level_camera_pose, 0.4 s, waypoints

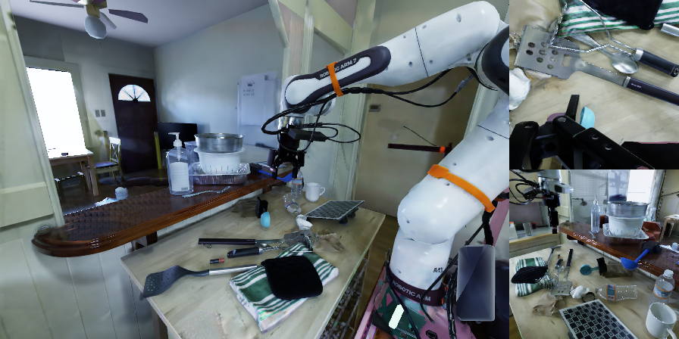R 113 232 710, -6 99 -10, -86 -10 -50, 88. Camera 515, 1 27 96, 100 -2 0
R528558427494599490414490450088

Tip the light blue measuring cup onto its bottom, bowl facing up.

R532568437478593470403477501088
